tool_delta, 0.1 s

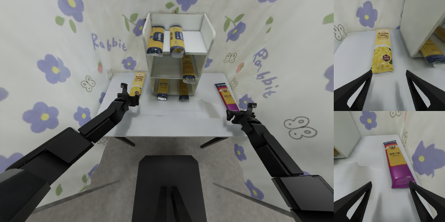R 437 516 295, 5 49 87, 100 2 -7, 85. L -227 498 402, 10 52 85, 99 0 -12, 77. Base. Camera 587, 1 87 50, 100 -1 0

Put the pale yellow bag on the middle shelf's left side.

R495512501499500500501 L488494505499499500501 B500500500
